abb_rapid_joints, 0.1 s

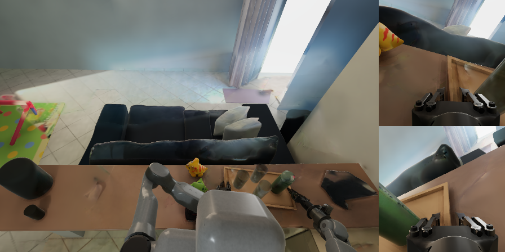R joints 54 -27 -104 91 88 -19 -24, 443 -567 15, 83 22 -51, -1 -91 -41, 31. L joints 167 84 -97 -106 -104 -41 -78, 453 -165 15, 82 -26 -51, -3 -91 42, 30. Camera -48 57 1104, 66 3 -75, 8 -100 3
T_ROB_R: MoveAbsJ [54.3,-26.8,-103.6,91.0,87.9,-19.0,-24.1], vmax, fine, tool0;
T_ROB_R: g_MoveTo 31.2;
T_ROB_L: MoveAbsJ [167.1,83.9,-96.6,-106.3,-104.3,-40.8,-78.4], vmax, fine, tool0;
T_ROB_L: g_MoveTo 30.2;

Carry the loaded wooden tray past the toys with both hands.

T_ROB_R: MoveAbsJ [53.8,-27.0,-102.6,91.3,87.9,-20.4,-23.6], vmax, fine, tool0;
T_ROB_R: g_MoveTo 0.0;
T_ROB_L: MoveAbsJ [166.8,83.5,-97.1,-106.9,-105.5,-40.1,-78.4], vmax, fine, tool0;
T_ROB_L: g_MoveTo 0.0;
